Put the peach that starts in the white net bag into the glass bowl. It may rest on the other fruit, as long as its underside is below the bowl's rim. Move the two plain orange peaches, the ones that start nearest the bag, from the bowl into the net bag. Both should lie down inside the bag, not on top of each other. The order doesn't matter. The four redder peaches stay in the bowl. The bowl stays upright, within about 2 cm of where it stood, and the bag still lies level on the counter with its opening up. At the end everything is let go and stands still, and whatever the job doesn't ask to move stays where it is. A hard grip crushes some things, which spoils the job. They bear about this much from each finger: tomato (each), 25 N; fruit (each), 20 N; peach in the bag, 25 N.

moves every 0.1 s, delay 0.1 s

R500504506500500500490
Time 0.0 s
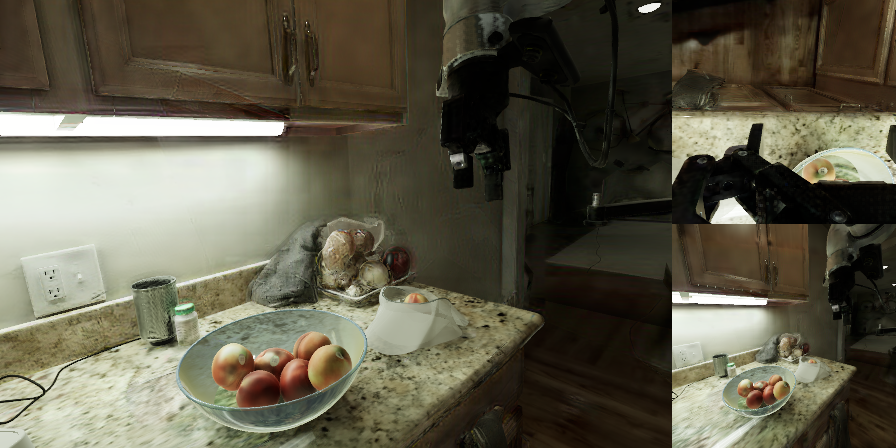C510 R544515360491595471430473434088e629433291

R500507511500500500490
R500514524501502500492
R499520535501503499500
R500524542502506498500
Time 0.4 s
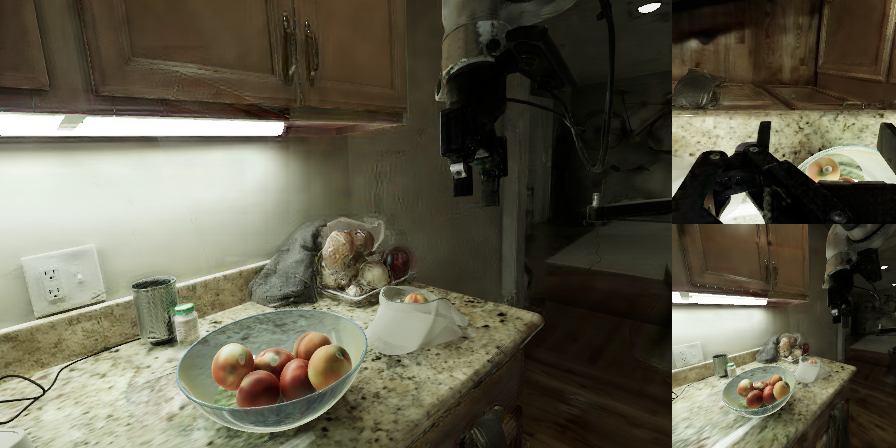C510 R544518363491595471429473435078e628433292

R499525546503508497500
R498524548504509497500
R498523548504510496500
R498523548505511496500
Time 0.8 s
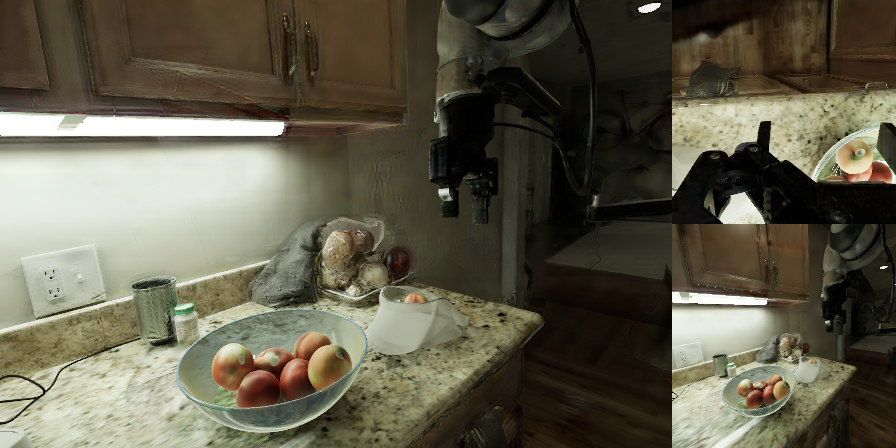C510 R544526375490596474424476440078e622433298

R498522548505512495500
R498523548505513495500
R499523549505513495500
R500523549504513495500
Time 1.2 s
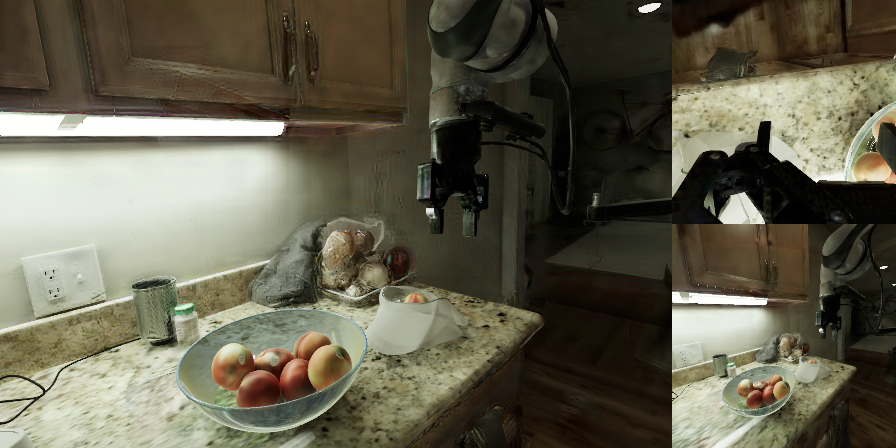C510 R544533387490597480417480448078e615433304

R500523549504513495500
R499523549504513495500
R498523549505513495500
R497524549504513495500
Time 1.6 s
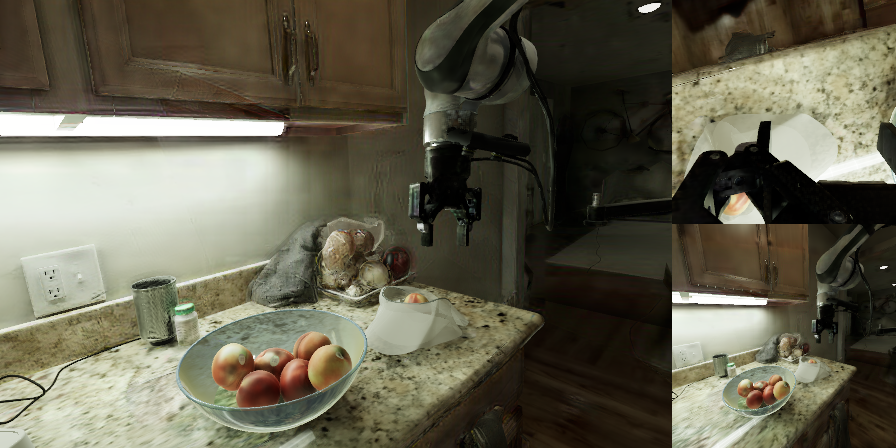C510 R545541399491598485411486457078e607435310

R497524549504513495500
R497524549504514496500
R497524550504514496500
R496524549504514497500
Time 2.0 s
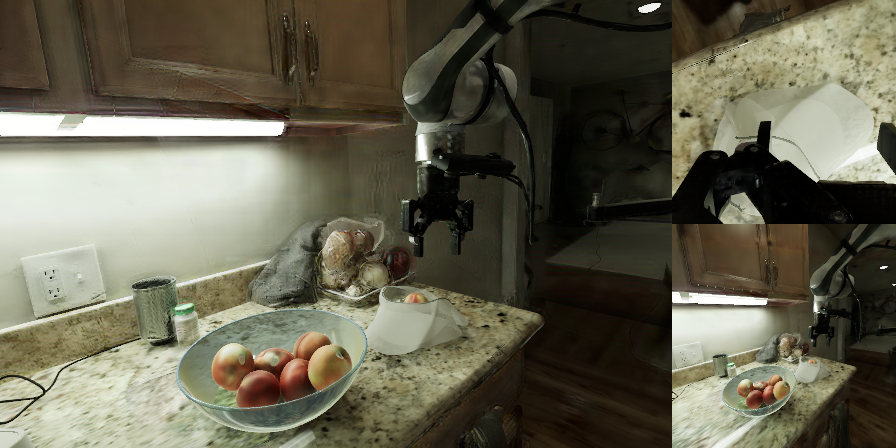C510 R545548412494599490406491468078e600439318

R496524549504514497500
R495525549504514497500
R495525549504514497500
R495525548504513497500
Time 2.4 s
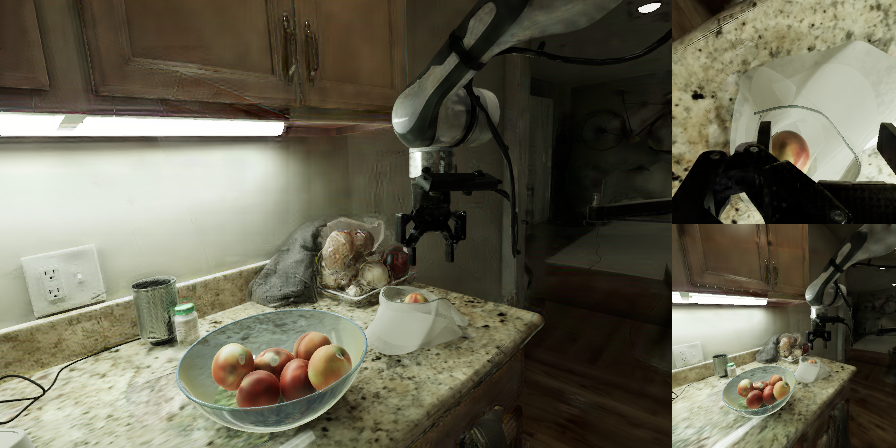C510 R545555424497600495402496479078e593444325

R495523545503511498500
R495518538502509498500
R496515533502507499500
R496511529502506500500
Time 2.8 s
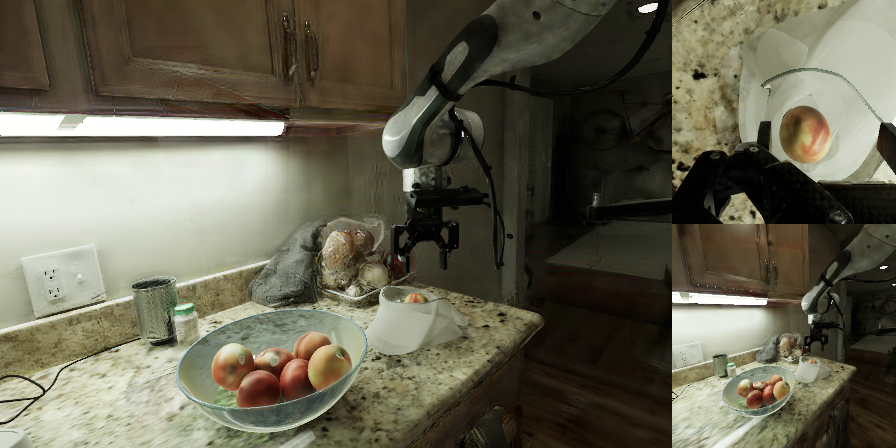C510 R545562435500600498401499488078e587450332

R496509525501505500500
R497508522501504500500
R497507519500504500500
R497506516500503500500
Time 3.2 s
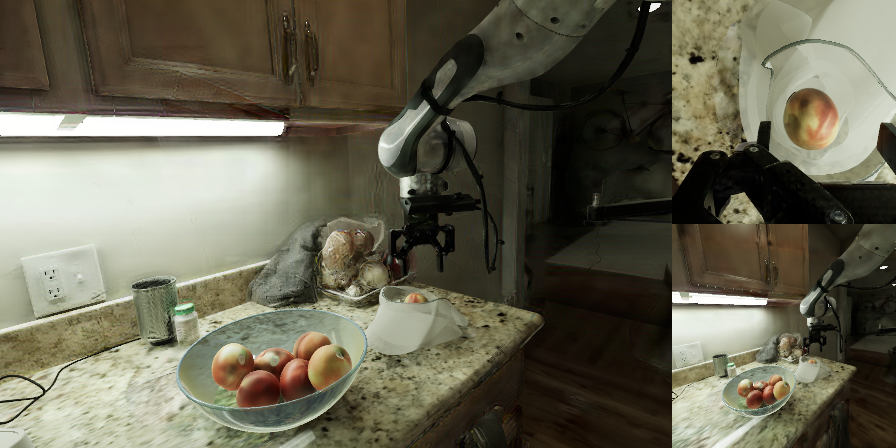C510 R545565440500600500400500491078e585454336

R497505515500503501500
R497504514
R497504513
R497504511
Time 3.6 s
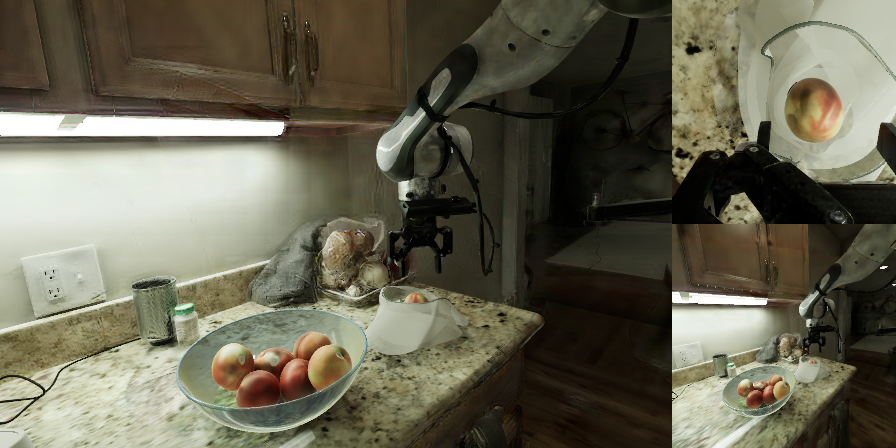C510 R545567443500600501400500492078e583456338

R497503509
R497502506
R497500505
R497500504
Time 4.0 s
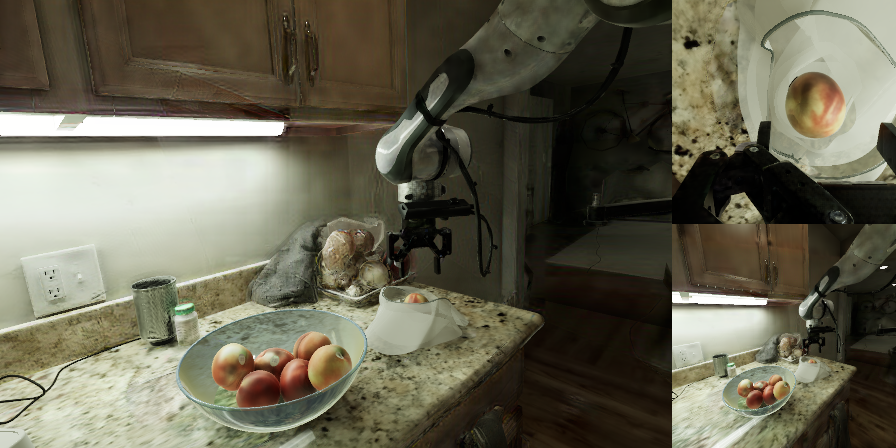C510 R545568445501600501400501492078e583457339

R497500504
R498500503
hold
hold
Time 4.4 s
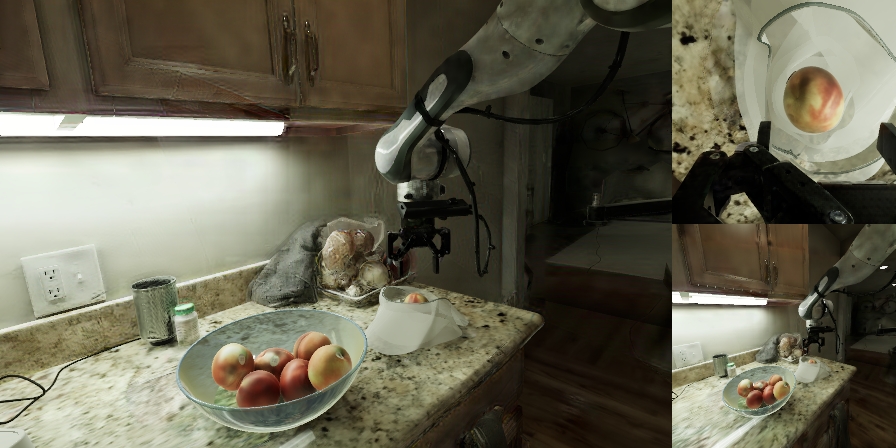C510 R544568446500600501400500493078e583458339

R500500498
R500499498
R500499498
hold
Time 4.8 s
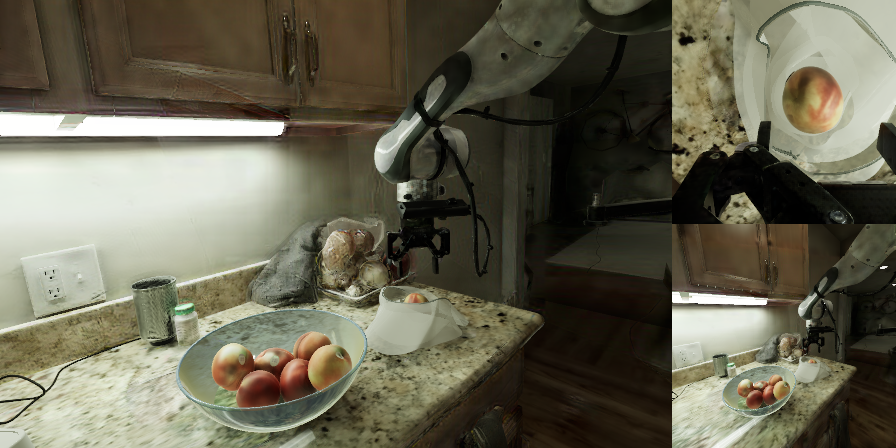C510 R544568446499600500400499493078e583458340

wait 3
R500504500
R500509501
R499521504
R498531507
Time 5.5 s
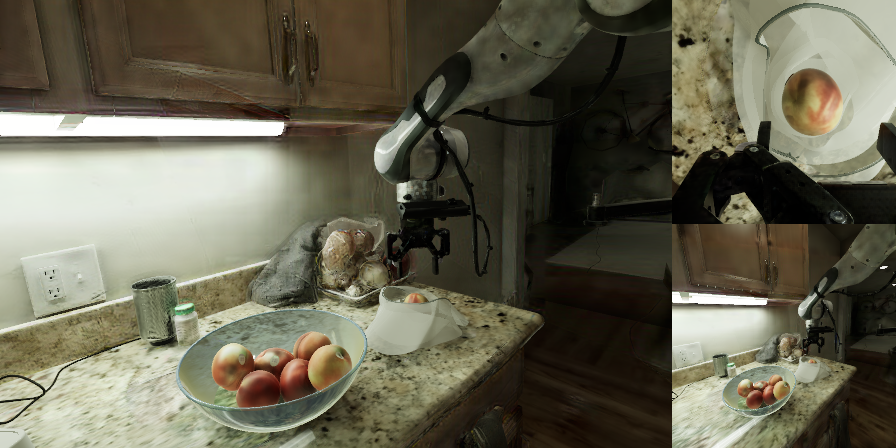C510 R544569446500600499400499494078e582459340

R497539510
R497543512
R497544511503499500500
R498544510503498500500
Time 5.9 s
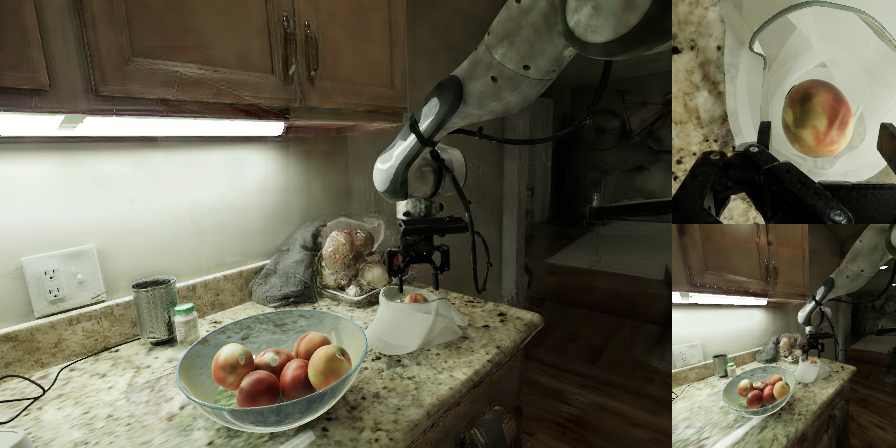C510 R544579446500600497400500495078e580463344

R499536508503498501500
R499529507503498501500
R500517507504497501500
R499508508504497501500
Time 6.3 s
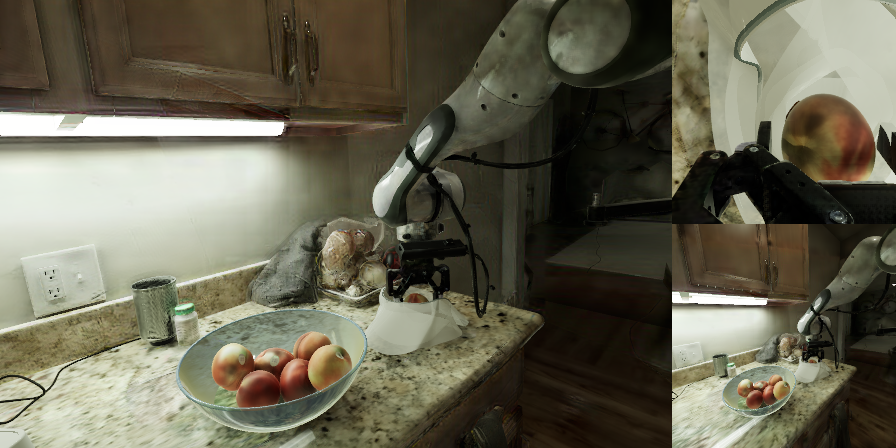C510 R544590446501600497400501496078e578468347

R499502508504497501500
R499500507503497501500
R499500507503497501500
R499500506503497501500
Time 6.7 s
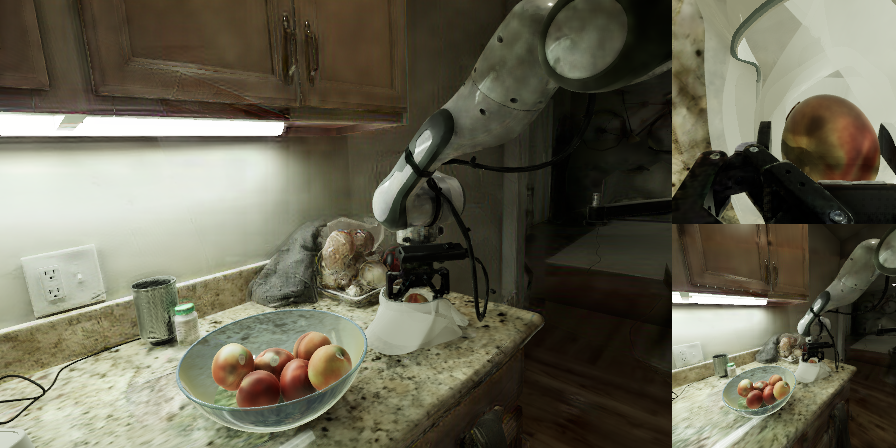C510 R544591446501600497400501495078e578469347

R500501505503498501500
R500502503
R501502500
R502502498
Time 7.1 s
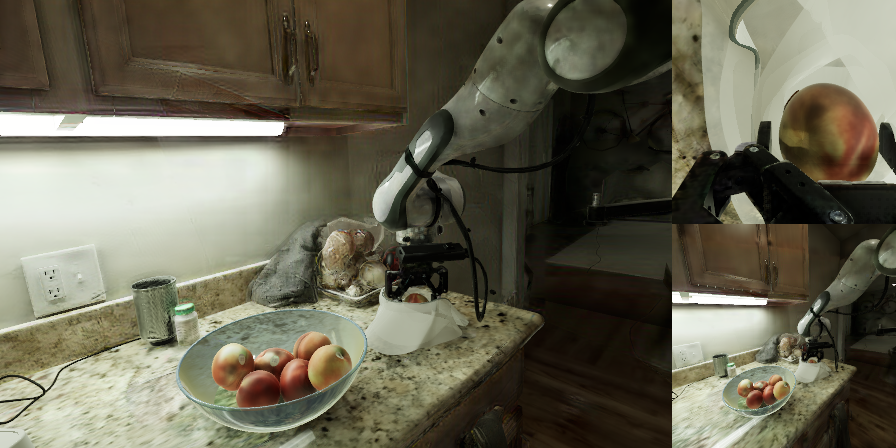C510 R543591448500600500400500493078e578469347

R502501498500500500480
R501500498499500500480
R500499498499500500483
R500499498500500500494
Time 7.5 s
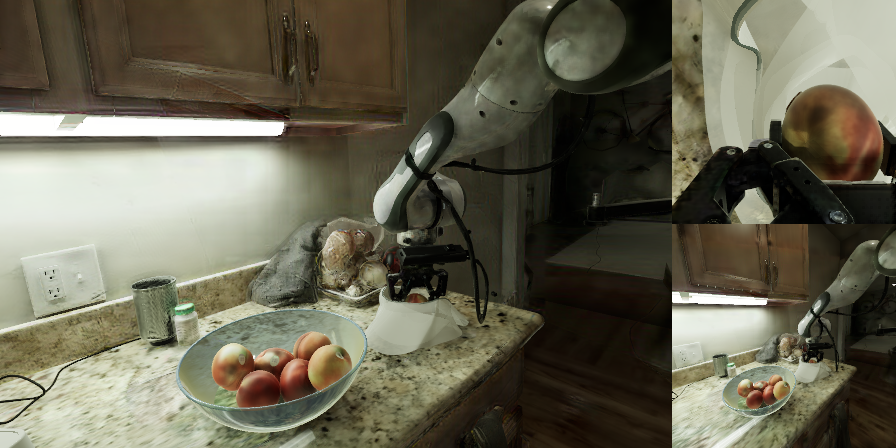C510 R544592448500600500400500493061e578470347

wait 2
R501494498
R501489498
R501473498
R501457498
R501439497
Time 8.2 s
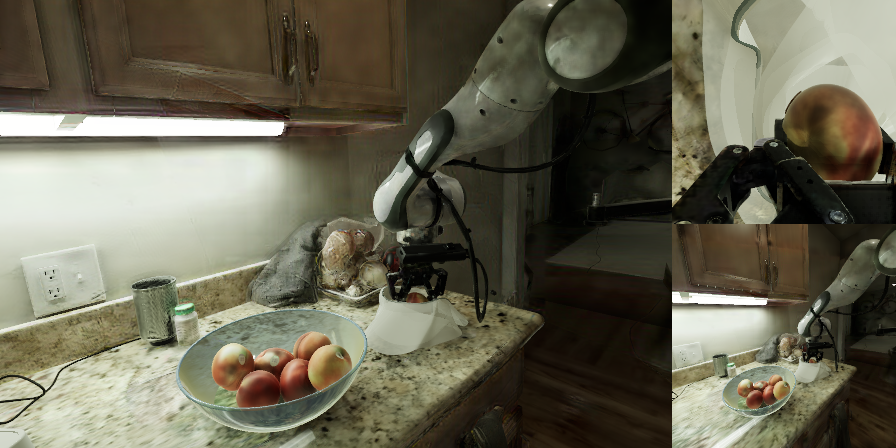C510 R543590448499600501400499493058e578468347

R503427495
R504434493
R505445493498500497500
R506466494498501496500
